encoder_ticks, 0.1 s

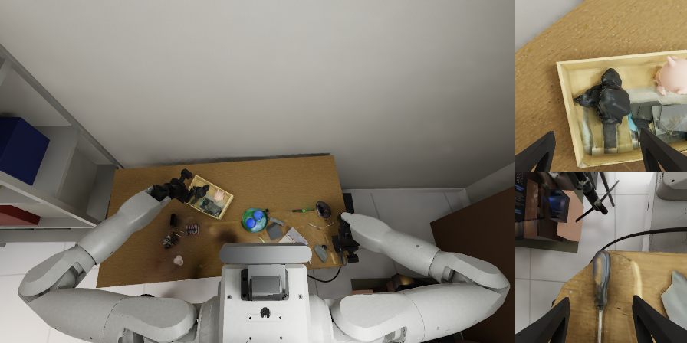R joints -48 -78 91 117 27 50 79, 245 -386 74, -44 -16 -88, -10 99 -14, 51. L joints 41 75 -70 -106 66 34 4, 545 322 134, 45 -33 -83, -60 -80 0, 69. Camera 67 21 1315, 43 -2 -90, -3 -100 1
1500,1161,3087,3380,2353,2614,2945,51,2518,2900,1255,843,2803,2434,2089,69

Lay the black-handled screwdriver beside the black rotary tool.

1505,1157,3088,3379,2363,2614,2938,50,2518,2900,1255,843,2803,2434,2089,70
